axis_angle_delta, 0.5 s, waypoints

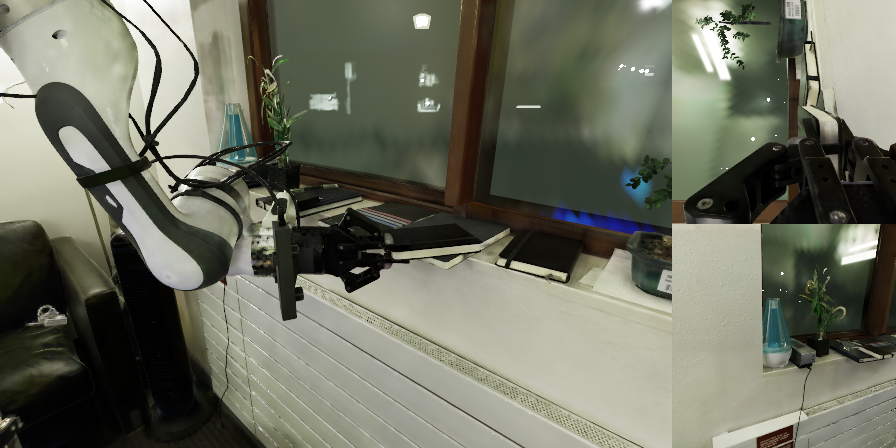R 618 -224 22, 61 -79 0, 0 0 -100, 18. Camera 189 -489 250, 69 64 -34, 68 -74 -2

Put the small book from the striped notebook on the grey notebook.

position: -0.5 0.8 0.0; gripper: 6.8
